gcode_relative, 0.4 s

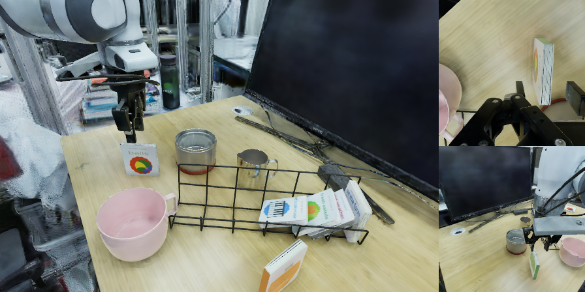R 475 219 138, -2 0 -100, 71 71 -1, 52. Camera 272 -298 455, 57 61 -56, 75 -67 3

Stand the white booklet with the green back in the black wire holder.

G91 G1 X0.4 Y0.4 Z-0.2 A0.0 B0.0 C0.0 S53.4
